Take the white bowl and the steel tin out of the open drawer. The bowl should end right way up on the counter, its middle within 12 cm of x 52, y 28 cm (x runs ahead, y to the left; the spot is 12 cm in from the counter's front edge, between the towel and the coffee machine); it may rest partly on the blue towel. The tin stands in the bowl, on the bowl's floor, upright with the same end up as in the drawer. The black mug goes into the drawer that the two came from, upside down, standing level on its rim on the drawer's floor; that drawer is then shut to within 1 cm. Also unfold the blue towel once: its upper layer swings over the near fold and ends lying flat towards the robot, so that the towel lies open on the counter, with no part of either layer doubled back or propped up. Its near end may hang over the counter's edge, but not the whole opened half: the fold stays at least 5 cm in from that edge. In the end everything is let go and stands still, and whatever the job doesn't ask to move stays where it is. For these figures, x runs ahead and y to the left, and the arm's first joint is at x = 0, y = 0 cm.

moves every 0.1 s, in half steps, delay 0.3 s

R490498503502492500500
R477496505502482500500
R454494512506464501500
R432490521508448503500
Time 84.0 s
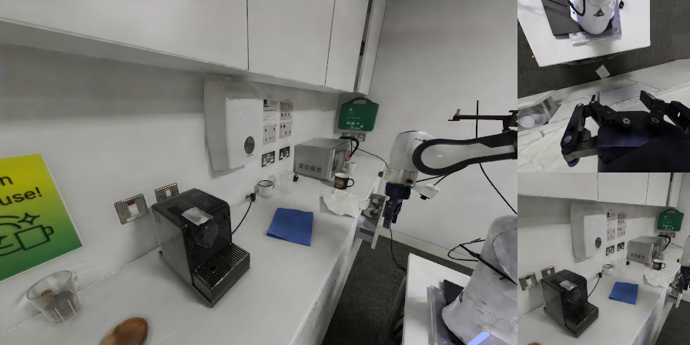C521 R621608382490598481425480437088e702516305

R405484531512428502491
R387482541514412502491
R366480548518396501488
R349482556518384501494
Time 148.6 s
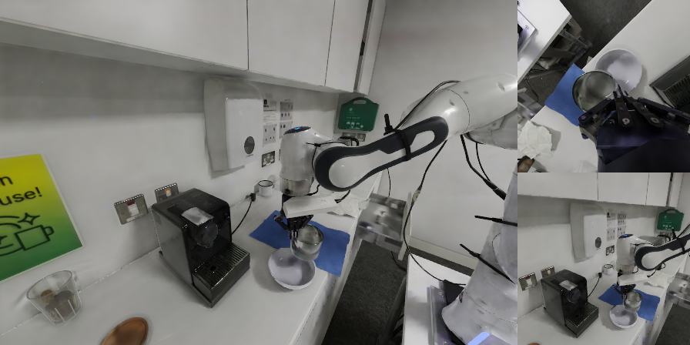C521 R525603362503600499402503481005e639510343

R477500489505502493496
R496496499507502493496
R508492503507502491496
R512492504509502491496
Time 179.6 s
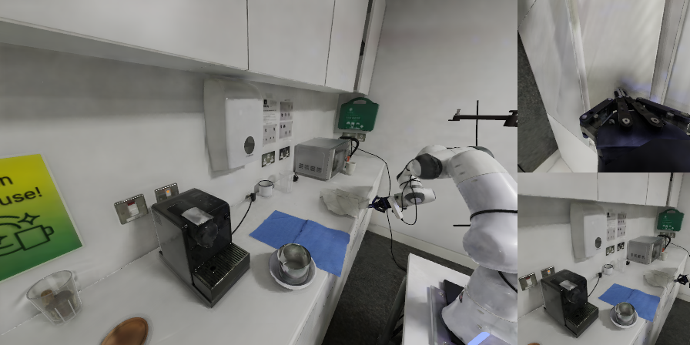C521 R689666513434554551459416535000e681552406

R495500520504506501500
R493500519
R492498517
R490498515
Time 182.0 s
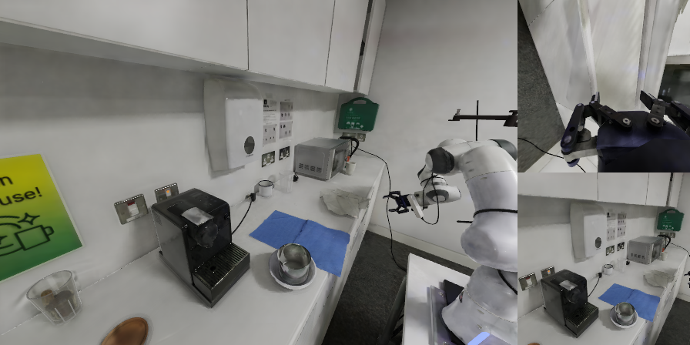C521 R711656504437554556461416536088e688545400

R498486457500494500500
R498486457500494500500
R499486464
R500488472
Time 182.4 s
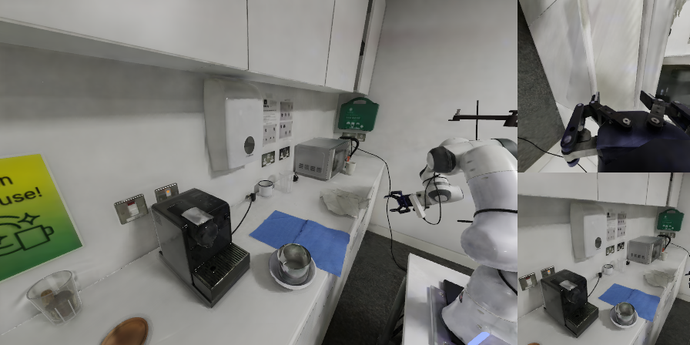C521 R711655502437553556461415536088e689543399

R501494482
R499500492
R500504500
R499506504
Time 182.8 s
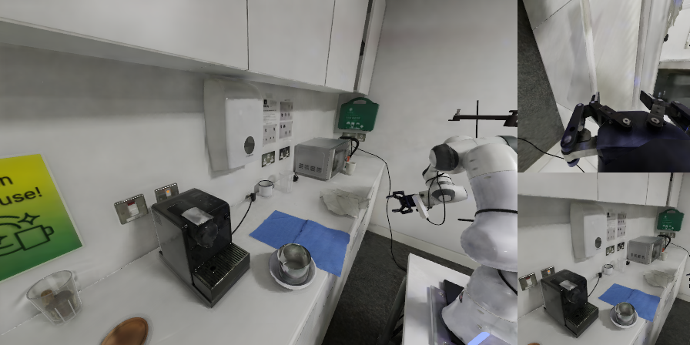C521 R711653498435553555460415535088e689541398

R501506506
R501504506
R501504506
R501504506
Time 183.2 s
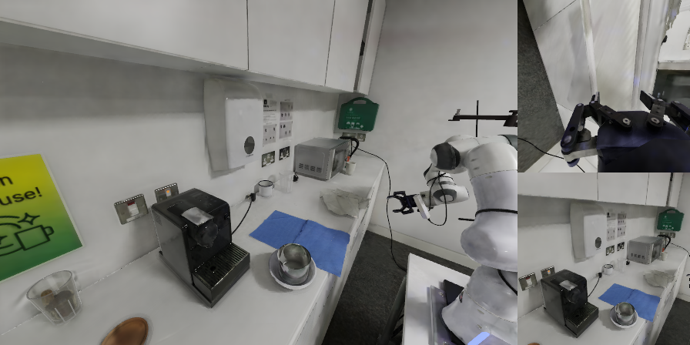C521 R711653497435553555460415535088e689540397

R501504506
R501504506
R501504506
R501504506
R501504506
R501506504
R499506504
R500506502
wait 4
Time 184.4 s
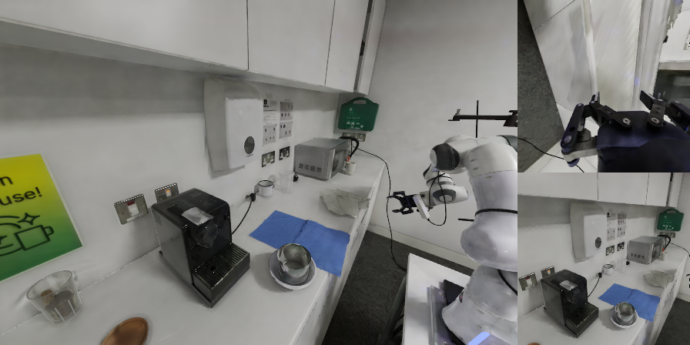C521 R711654497435553554460415535088e689540398

hold
hold
hold
hold
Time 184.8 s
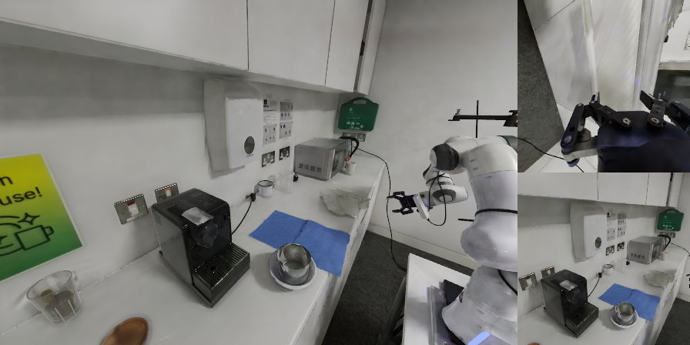C521 R711654497435553554460415535088e689541398

hold
hold
hold
hold
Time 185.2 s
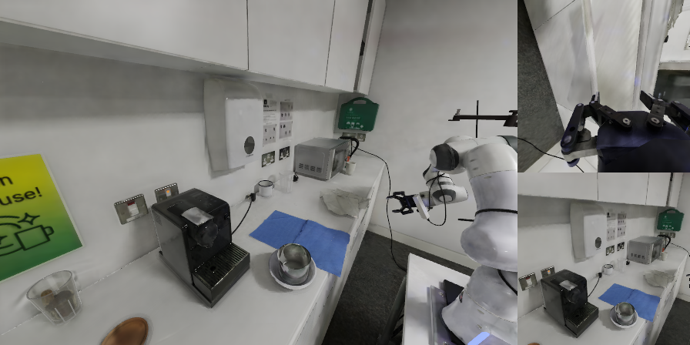C521 R711654497435553554460415535088e689541398

hold
hold
hold
hold
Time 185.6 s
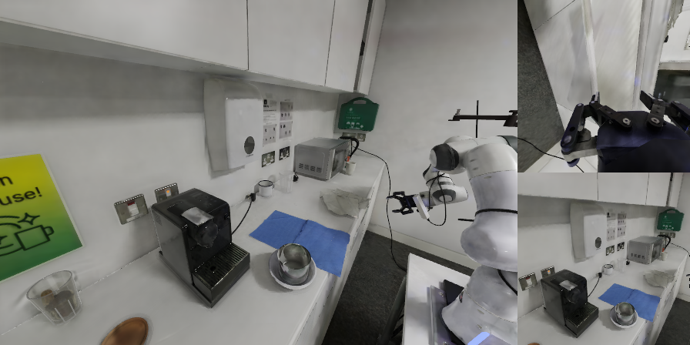C521 R711654497435553554460415535088e689541398

done
